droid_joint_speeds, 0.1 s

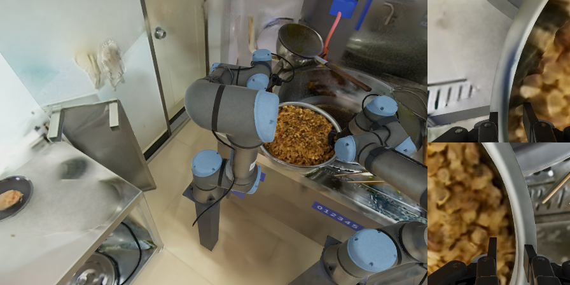R joints -44 -74 -130 -56 92 56, 353 -111 138, 9 15 -98, -18 -97 -16, 24. L joints -73 -79 -125 -68 78 24, 406 227 132, 3 -21 -98, -13 -97 21, 24. Camera -443 -9 963, 54 33 -77, 53 -85 0

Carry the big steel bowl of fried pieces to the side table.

[0.00, -0.02, -0.01, 0.03, 0.00, 0.00, 0.72, 0.00, 0.00, 0.00, 0.00, 0.00, 0.00, 0.72]
